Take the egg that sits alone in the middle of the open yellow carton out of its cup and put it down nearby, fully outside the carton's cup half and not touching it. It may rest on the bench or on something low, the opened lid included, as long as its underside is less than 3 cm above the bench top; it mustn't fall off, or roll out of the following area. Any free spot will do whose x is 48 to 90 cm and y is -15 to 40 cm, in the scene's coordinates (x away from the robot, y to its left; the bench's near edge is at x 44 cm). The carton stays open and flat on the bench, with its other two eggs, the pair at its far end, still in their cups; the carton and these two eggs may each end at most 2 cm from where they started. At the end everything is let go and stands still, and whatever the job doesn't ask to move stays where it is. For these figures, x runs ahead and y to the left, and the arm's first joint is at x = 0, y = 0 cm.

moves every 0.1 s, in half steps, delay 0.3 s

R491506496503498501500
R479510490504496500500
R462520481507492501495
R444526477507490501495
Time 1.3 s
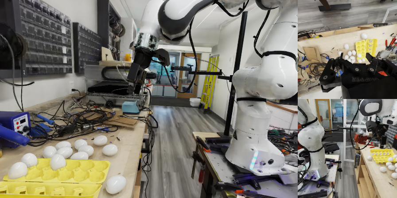C511 R489526388479597486481482403088e613422389

R425534470510490502494
R411538469510490502500
R403544466510492502500
R399546463509492500500
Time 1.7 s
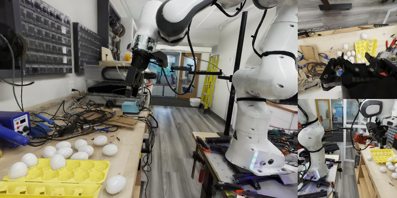C511 R485530385480597487485484402083e608422388

R398546461509494500500
R398546461509494500500
R398546461508494503494
R398548461508494503494
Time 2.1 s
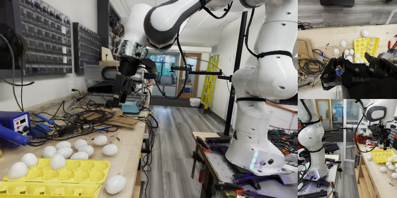C511 R474537379480598490491488401081e594424387

R399550463508494503493
R399550463508494503500
R399552463508496503495
R401552462508496503500
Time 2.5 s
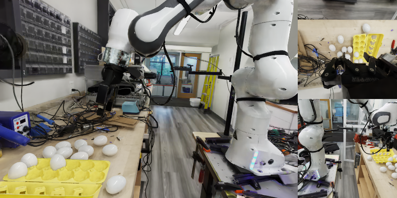C511 R462544374481598493495492400074e580427386

R401554462508494503500
R403556461508494503500
R403558463508494503500
R404562465508496503500
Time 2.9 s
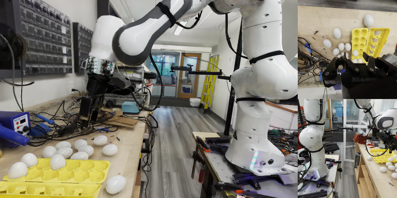C511 R451552368481598496500495400069e568433384

R409560470506498504495
R418556474504500504495
R428548480
R444530490
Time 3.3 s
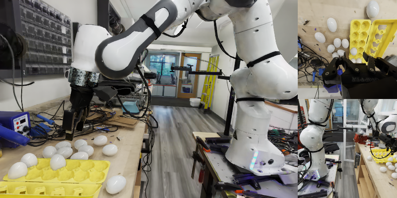C511 R441561363481598498504498400068e556441381

R452524493
R460518495
R464518495
R467516496
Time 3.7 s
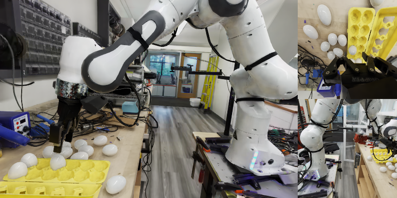C511 R435568360481598498504498400064e549447379

R468516498
R470514497
R470514497
R470514497
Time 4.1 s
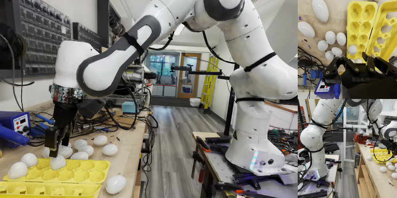C511 R433571359481598498504498400064e547450379

R473508500
R476504501
R479500502
R479496504
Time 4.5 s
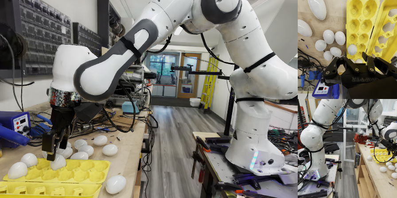C511 R431574358481598498504498400064e545452378

R481496503
R481496503
R485498501
R489500501
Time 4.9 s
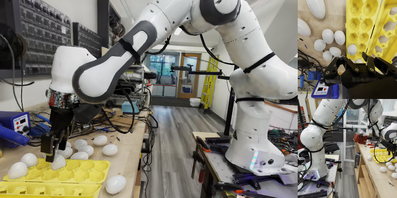C511 R431574358481598498504499400064e544453378

R494500501
hold
hold
hold
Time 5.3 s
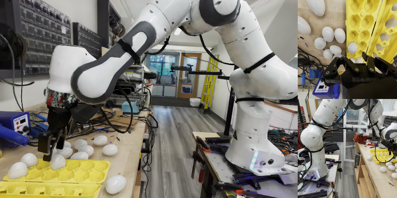C511 R429574358479598499503500400064e544454378

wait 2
R520494481
R538490461
R556490441
R572488433
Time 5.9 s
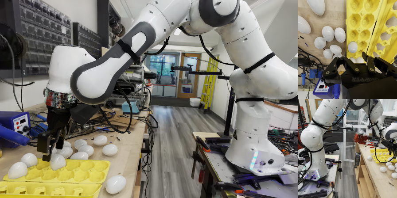C511 R428574358479598499503500400064e544454377

R583486434
R589484437
R591484441
R592486443
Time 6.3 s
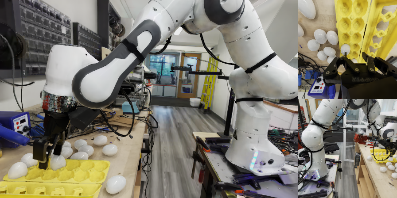C511 R434574347479598499503500400064e546452373

R572488466
R568490471
R562490476
R559492475
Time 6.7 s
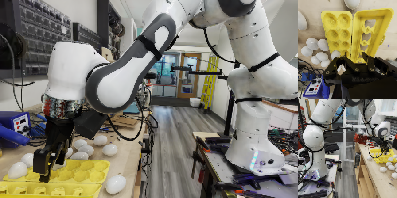C511 R443573336479598499503500400064e550449370

R550490484
R547492488
R543492492
R541494493
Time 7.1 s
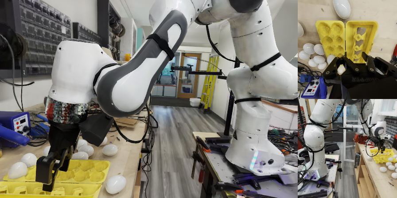C511 R449574330479598499503500400064e553447367

R539494494
R538494495
R536494496
R536494496
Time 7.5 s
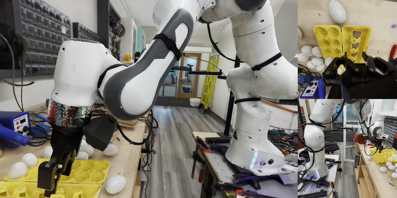C511 R451574327479598499503500400064e554446366

R537494493
R533492499
R529492504
R524492508
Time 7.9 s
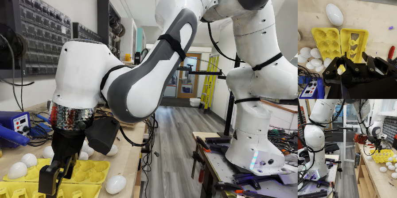C511 R453574325479598499503500400064e555445365

R523492511
R523492511
R523492511
R520492508
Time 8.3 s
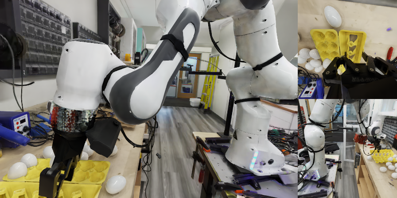C511 R454575324479598499503500400064e556445365

R514492506
R508494503
hold
hold
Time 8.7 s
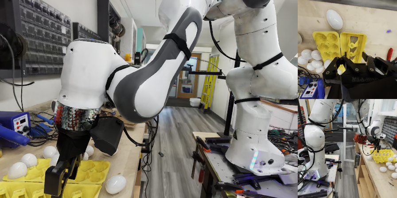C511 R457574326479598499503500400064e557444366

R496502497
R495502498
R495502498
R495502498
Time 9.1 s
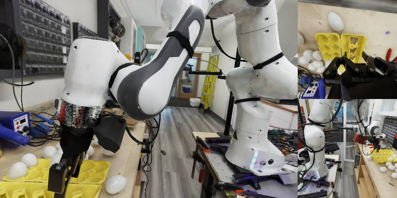C511 R457573326479598499503500400064e558443366

R495502498
R495502498
R495502498
R495502498
R495502498
R495502498
R495502498
R496504497
R497504499
R497504499
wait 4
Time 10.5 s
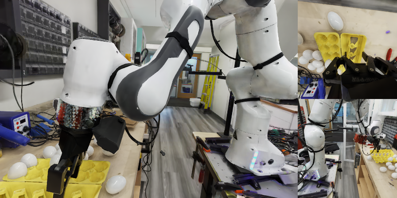C511 R457573326479598499503500400064e558443366

hold
R486494521
R467490541
R452490560
R442492572
R439498575
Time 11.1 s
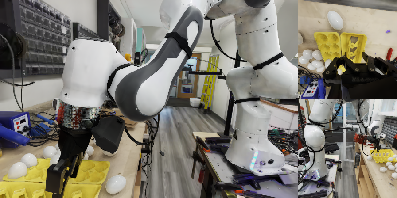C511 R455573327478598499502500400064e557444367

R442502572499496494500
R442504567499494494500
R443504564499494494500
R462504539498494492500
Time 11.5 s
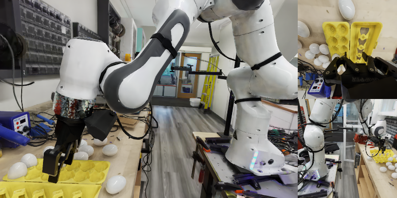C511 R445571339476597500501501400064e554445370

R465504533496496493500
R469504527496496493500
R470504529496496493500
R479504521496496493500
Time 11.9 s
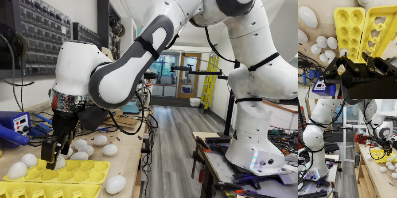C511 R437572349477597501501502400064e550448373

R484504517496496493500
R487504513495494494500
R487504511495494494500
R489504510495496494500
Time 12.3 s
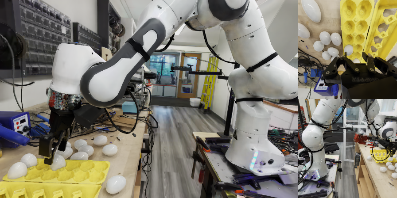C511 R433572354477597502501502400064e547451375

R491504509496496493500
R494504505496496493500
R494504505496496493500
R495504507495496494500
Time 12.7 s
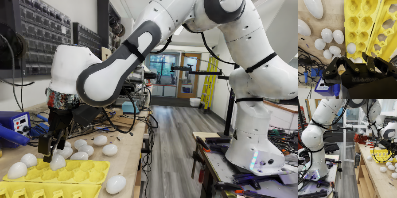C511 R430573357477597502501502400064e546452376

R497502504495496494500
R501502502495494494500
R504500496495494494500
R505500493495496494500
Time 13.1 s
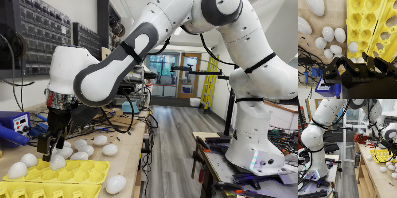C511 R428573359477597502501502400064e545453376

R507498492495496494500
R507498492496496493500
R504498496497496495500
hold
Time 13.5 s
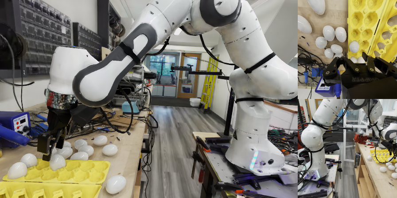C511 R428574359477597501502501400064e544454377

hold
hold
hold
hold
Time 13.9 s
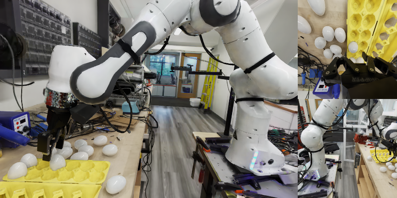C511 R428573358479598499504500400064e544454377

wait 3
R507512501
R513524503
R515536504
R515542504
R510536502
R505530502
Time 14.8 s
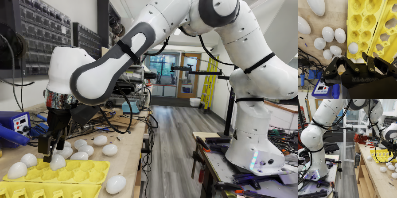C511 R429576358481598499504500400064e543455377

R503516501
R503508501498500505500
R501502502499500507500
R501498502499500507500
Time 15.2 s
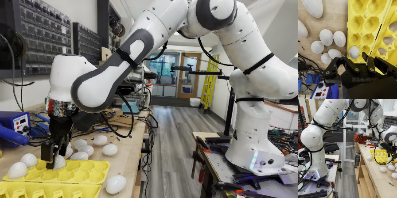C511 R431581359482598500504500400064e542457377

R503500501498500505460
R504500503500500504460
R505500502500500504460
R505498502499500503460
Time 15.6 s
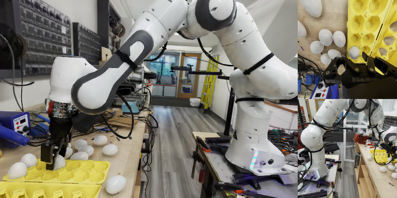C511 R430581358481598499504500400060e542457377

R506496504501500502460
R506494504500502500460
R509490504502502499460
R511484504
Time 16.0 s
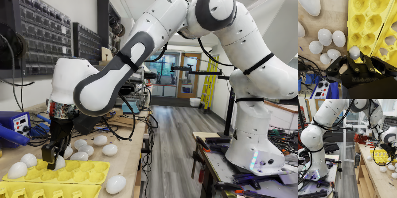C511 R430582358479598499504500400044e542457377

R508472503
R505460502
R505444502
R505434502
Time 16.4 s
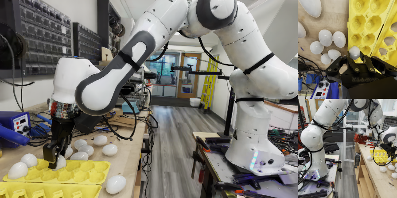C511 R431580359479598499504500400044e543455377

R510434502
R511438504
R513452503
R512466501
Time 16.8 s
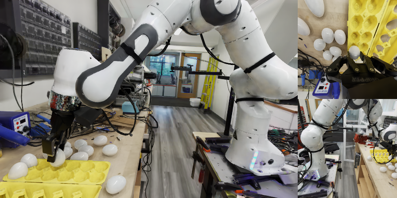C511 R430573358477597499504499400044e545452378

R512480501
R509490500
R509494500
R507494501
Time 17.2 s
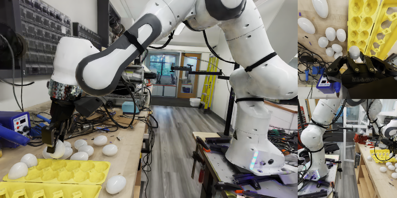C511 R430567359477597499504500400044e548449378

R507494501
R506494499
R504494498
R499494498
R497496499
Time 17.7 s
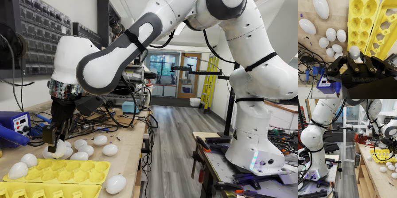C511 R431567359478598499504500400044e548449378

R495498498
R493500499
R493502499
R495502498
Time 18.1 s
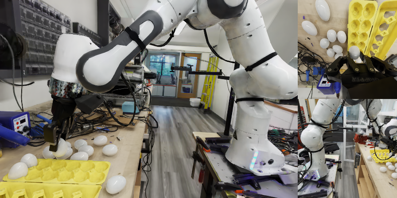C511 R432566359480598500504500400044e549448378

R496504500
R496504500
R496506500
R497506499
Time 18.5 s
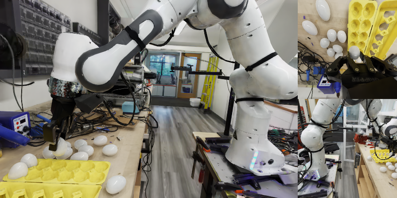C511 R432565359480598500503500400044e549448378

R497506499
R497504499
hold
hold
hold
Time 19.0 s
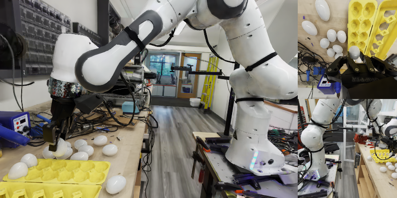C511 R432566359480598500503500400044e548448378

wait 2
R519496520499498489490
R538492541501498479490
R553488561501498470490
R563482572499496467490
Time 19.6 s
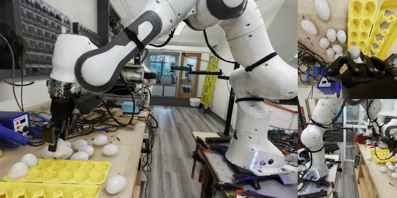C511 R432566359481598500503500400044e548449378

R569480575499494467490
R573478575499494467490
R574482573498494465490
R575484570496494466490
